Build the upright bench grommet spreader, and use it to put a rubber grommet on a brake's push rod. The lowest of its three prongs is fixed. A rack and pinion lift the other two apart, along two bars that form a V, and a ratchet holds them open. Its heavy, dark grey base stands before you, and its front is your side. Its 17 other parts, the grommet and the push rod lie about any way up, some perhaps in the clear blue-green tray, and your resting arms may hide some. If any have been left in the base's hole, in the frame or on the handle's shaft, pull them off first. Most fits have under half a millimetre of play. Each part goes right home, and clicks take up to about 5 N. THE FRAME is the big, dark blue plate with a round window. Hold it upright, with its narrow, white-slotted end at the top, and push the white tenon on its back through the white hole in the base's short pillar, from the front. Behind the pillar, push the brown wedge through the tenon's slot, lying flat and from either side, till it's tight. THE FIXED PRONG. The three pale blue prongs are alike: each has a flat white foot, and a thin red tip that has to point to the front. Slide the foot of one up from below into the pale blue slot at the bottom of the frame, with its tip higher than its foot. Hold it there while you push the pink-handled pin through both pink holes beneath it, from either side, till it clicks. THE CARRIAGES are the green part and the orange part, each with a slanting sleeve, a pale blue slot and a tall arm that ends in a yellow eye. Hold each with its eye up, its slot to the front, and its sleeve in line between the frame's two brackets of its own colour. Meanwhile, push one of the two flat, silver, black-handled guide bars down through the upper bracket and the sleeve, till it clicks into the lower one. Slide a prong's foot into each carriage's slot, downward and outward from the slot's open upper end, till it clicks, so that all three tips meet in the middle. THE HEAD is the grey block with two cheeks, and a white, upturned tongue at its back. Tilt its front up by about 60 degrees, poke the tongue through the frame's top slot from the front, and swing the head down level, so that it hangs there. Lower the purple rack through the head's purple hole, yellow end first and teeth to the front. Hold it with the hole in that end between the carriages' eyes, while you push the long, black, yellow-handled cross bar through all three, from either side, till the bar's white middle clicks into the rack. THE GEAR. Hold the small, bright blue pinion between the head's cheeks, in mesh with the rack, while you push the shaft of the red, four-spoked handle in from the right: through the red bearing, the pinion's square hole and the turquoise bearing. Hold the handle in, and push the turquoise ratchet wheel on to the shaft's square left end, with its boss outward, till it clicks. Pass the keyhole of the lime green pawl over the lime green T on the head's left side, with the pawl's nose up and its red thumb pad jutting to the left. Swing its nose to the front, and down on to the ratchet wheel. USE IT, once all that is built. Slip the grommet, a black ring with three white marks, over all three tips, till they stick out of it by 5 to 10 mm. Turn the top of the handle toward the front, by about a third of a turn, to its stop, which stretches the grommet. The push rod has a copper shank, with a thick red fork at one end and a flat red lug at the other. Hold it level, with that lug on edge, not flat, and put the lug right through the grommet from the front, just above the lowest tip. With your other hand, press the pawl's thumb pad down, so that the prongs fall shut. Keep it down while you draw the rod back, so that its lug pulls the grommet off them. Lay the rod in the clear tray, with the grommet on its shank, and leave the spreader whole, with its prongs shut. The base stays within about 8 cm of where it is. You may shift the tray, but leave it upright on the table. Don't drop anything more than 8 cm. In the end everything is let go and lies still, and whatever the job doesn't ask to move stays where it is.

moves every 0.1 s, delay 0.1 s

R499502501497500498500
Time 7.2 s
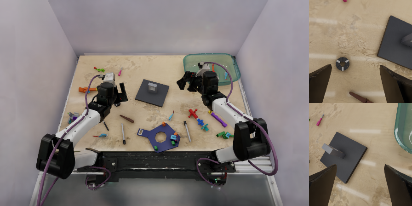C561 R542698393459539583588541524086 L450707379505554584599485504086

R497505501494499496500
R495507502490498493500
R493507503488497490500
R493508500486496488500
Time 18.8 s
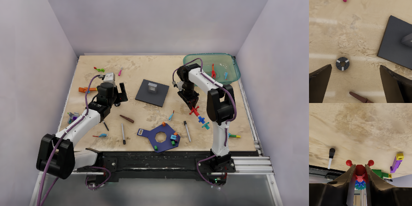C561 R555724365510598483587500550018 L450707379505554584599485504086

R506488488500527504490
R504492485499527505490
R504495484498528505490
R503496485498528505490
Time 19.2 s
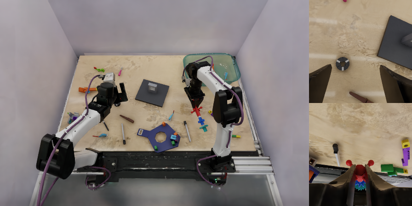C561 R558720363502599484596502526018 L450707379505554584599485504086

R502496488499528505490
R500497490499528505490
R498498491499528505490
R497499492499528505490
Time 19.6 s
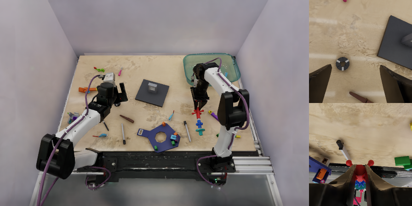C561 R560718359494598482600506499018 L450707379505554584599485504086

R496500492498528506490
R495501492497528506490
R495502492496528506490 L509502496498503497500
R494502492496528505490 L518504492497506494500
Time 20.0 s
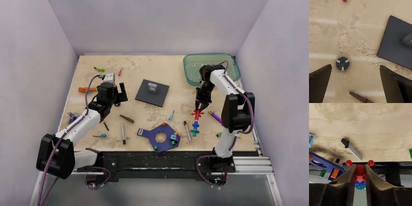C561 R561717356486597482596508473018 L450707379505554584599485504086

R493502491495528505490 L530506485494511490500
R492502492495528505490 L541507480492514486500
R493502495496521504490 L535506482493512488500
R493502495496520504490 L538504480493513486500
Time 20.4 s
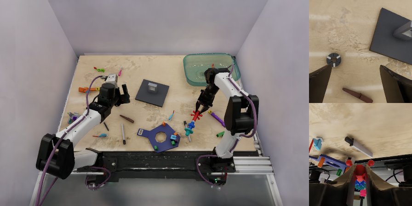C561 R560717353479596481585508449018 L456709376516557581598478497086

R493503494495521505490 L540504477492514485500
R494503494495517504490 L534502480493512487500
R494503493494519504490 L539500478493513486484
R492503494493520504490 L541499476492514484484
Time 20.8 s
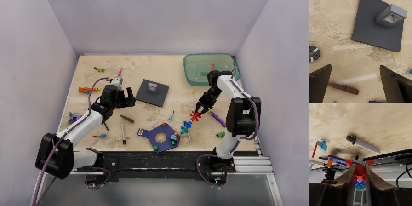C561 R560717351475595481575506434018 L465711371531560574594467488084

R493503493494517504490 L535499480493512487488
R493503493493519504490 L538498478493514485486
R492503492492521504490 L541497477492515484487
R492503493494517504490 L534498481493513487490
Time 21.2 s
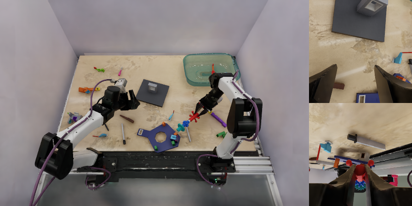C561 R559718349470593479563502422018 L474711366545560566587456480062

R492503492492518504490 L539496479493515485486
R491503493491520504490 L541493479494516484486
R491505490489523505490 L547491476494519481483
R491505488487525504490 L550490474494521480491
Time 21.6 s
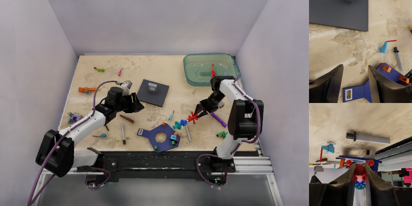C561 R557718347465591477548496412018 L483712360560558555579444473043

R490505488486525504490 L549487474494521479494
R489504489486525504490 L549485474495522479500
R489505490486524504490 L547482473496523479500
R490505490486523504490 L545482473497523479500
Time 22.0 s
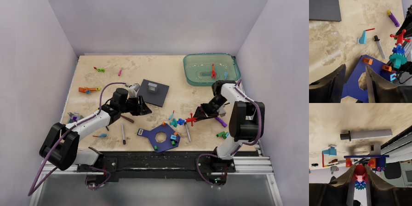C561 R556720343459587474528484405018 L496711353577551538563431465036

R492503494490517503490 L533484479499518484500
R494502497494511503490 L529484480500517485500
R495500499497506503490 L526485481500516486500
R495501498498504503490 L525487480500516487500
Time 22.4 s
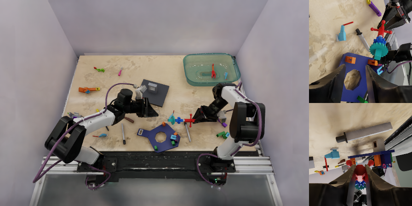C561 R555720341455585472514476404018 L504709348588541524547422458036

R496501498499503503490 L520489483500513489500
R496501497499502503490 L518489486500511491500
R497500498499502503490 L516490488501509492500
R498500499 L516493489500509493500
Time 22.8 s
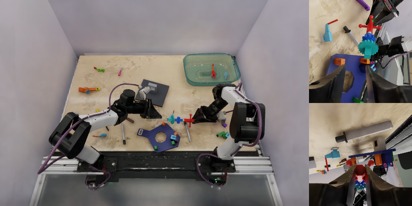C561 R554721341454584472512475404018 L509708345593534515537419455036

L515493489500508494500
L515492491500507494500
L515491491501507494500
L515491492501507494500
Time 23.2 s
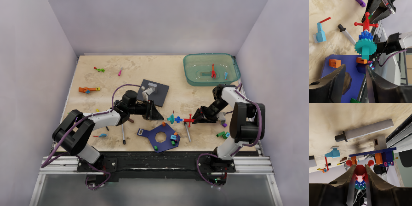C561 R554720341452583473511475404018 L512709343594532510532417455036

L512491494501506495500
L509490496501505495500
L508488497502504496500
L507488498502503496500
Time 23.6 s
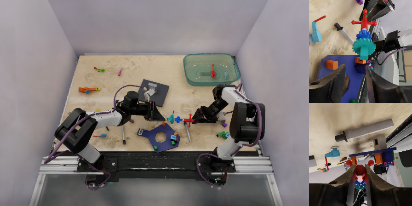C561 R554720341452583473511475404018 L514709341595530507530416454036

L507489498502503496500
L507489498502503496500
L506490498502503497500
L505492500501502498500
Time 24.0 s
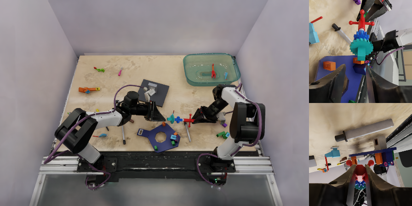C561 R554720341452583473511475404018 L514708341596529506528416453036

L503494501
L502497502
hold
hold
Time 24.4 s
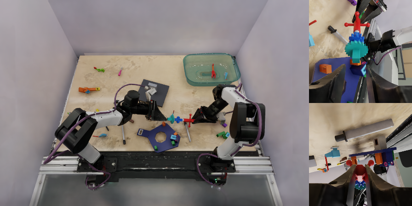C561 R554720341452583473511475404018 L515706341596527505526416452036

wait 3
L504500500
L509501501
L512502501
L511504503
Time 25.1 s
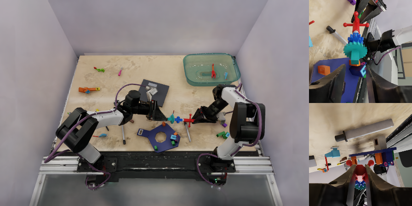C561 R554720341452583473511475404018 L517706340596527503525416452036

L509504504
L508503506501497500500
L509501506502497500500
L510501507502497500500
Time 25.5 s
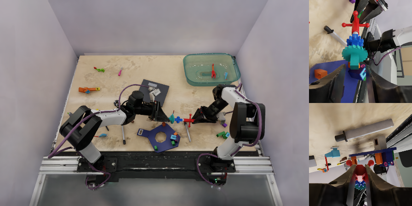C561 R554720341452583473511475404018 L520708340596527502525415453036

L507501507502497500500
L504501506501496500500
L501501506501496500500
L500500505501497500500
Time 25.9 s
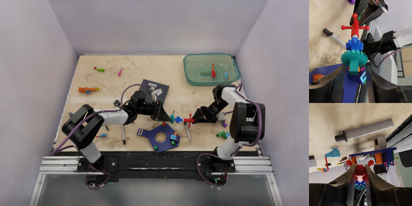C561 R554720341452583473511475404018 L522708340596527502525416452036

L500501504501497500500
L500501504501497500500
L500501504
L499502502
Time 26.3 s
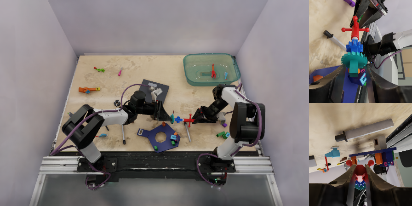C561 R554720341452583473511475404018 L522707341596526504525416452036

L499503500
L499503499
L498503499
L498504498
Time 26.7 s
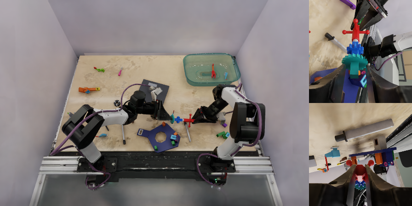C561 R554720341452583473511475404018 L523707342596526505525416452036

L498504498
L498503498
L498504498
L499503498
L499502498
hold
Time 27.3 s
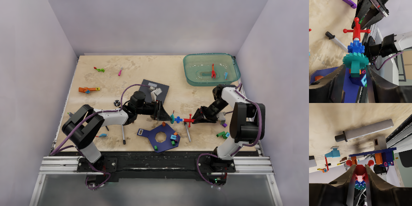C561 R554721341452583473511475404018 L522708342596527505526416452036

hold
hold
hold
L500500500500500500464
L500500500500500500464
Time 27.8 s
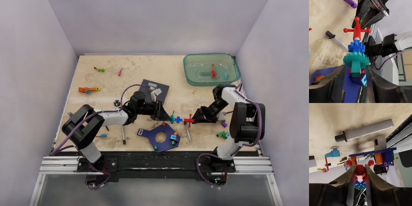C561 R554721341452583473511475404018 L522708341596527505526416452030

L500500500500500500477
L500500500500500500488
L500500500500500500488
L500500500500500500488
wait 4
R501501500
R502502500500499499490
R503503500500499498490 L499500500
R505504501501499497490
R506505501501499496490 L498500501
R507506501501499495490 L498500501499500501490
R508506501501499495490 L497500501
R508507501501499495490 L497500501
R509507502501499495490 L497500501
R510508502501499494490 L496500501
R510508502501499494490 L495500501
R509507502501499494490 L494499501
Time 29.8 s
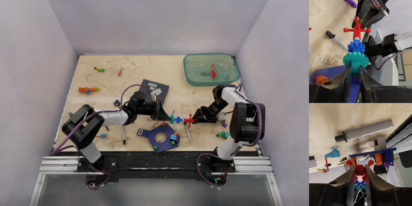C561 R554721341453584473511475404018 L522708341596527505526416453014

R508507502501499495490 L494497500
R507506502501499496490 L493496501
R505505502501499497490 L492494501
R503504502 L492492501
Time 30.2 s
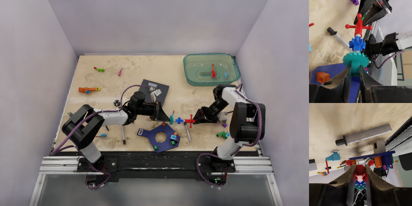C561 R556722341456586472511474404018 L521710341596529504528415455014

R500502502 L494490501503500498490
R498500502 L496490500503500498490
R497499501 L497491500502501498490
R497499501 L497493501
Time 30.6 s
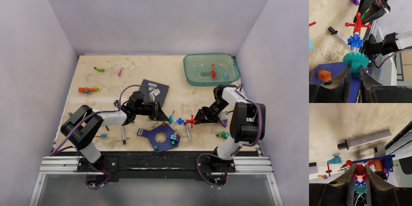C561 R557723341459587473511475404018 L520709341596529505528415455014

R497499501 L497493501
R497499501 L498493501
R497499501 L499494500
R497499501 L500497499
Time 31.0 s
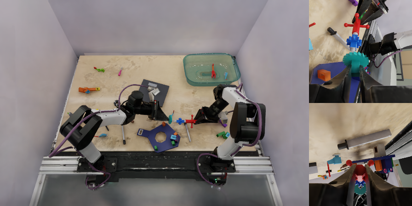C561 R557723341459587473511475404018 L519708341596527505526415454014

R498499501
hold
L500502500
hold
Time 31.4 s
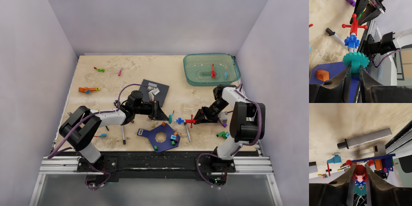C561 R557723341457586472511475404018 L519707341596527504526415453014

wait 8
L493501504500499502490
L486500507499498503490
L479500518498494507490
L474498527498492509490
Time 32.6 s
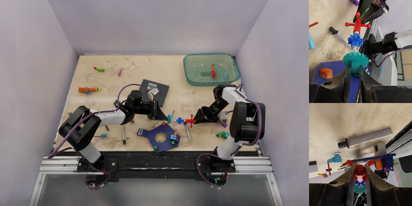C561 R557723341457586473511475404018 L517709342595529506529415455014

R493495502500497500490 L472496531497490512490
R485491505501494500490 L472493536497490514490
R474486509502490501490 L470491536497489515490
R465484509501486501490 L467492534496489517490
